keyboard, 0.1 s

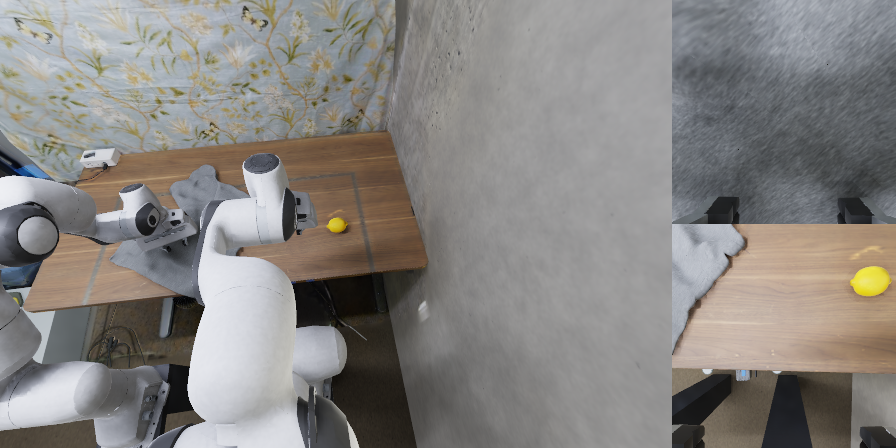R -154 700 377, -2 100 -1, 99 2 13, 78. L -622 989 474, 11 96 -26, 91 1 42, 50. Camera 1016, 0 87 50, 100 1 0

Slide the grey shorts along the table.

L> r1 x1
